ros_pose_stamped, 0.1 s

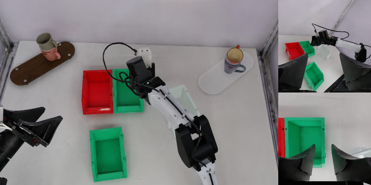R 515 -42 115, 75 7 -65, 10 -99 1, 42. L 204 203 413, 85 -51 14, -51 -72 47, 83. Camera -179 -64 1196, 51 2 -86, 5 -100 0
right_pose: {position: {x: 0.5149, y: -0.0417, z: 0.1154}, orientation: {x: -0.908, y: -0.048, z: -0.416, w: 0.015}}
right_gripper: {position: 0.0418}
left_pose: {position: {x: 0.2036, y: 0.2032, z: 0.4128}, orientation: {x: 0.656, y: -0.016, z: 0.655, w: 0.374}}
left_gripper: {position: 0.0834}

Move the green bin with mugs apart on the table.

right_pose: {position: {x: 0.5202, y: -0.0403, z: 0.1067}, orientation: {x: -0.906, y: -0.045, z: -0.419, w: 0.021}}
right_gripper: {position: 0.0422}
left_pose: {position: {x: 0.2036, y: 0.2033, z: 0.4130}, orientation: {x: 0.656, y: -0.016, z: 0.656, w: 0.373}}
